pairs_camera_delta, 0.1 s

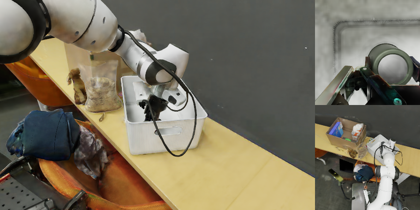R -42 98 788, -33 82 47, -19 -54 82, 60. Camera 549, 5 -84 -54

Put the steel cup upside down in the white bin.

position x=-1 y=+0 z=-2 rotation rx=-0.8 ry=+0.1 rz=-0.2 grip=-40
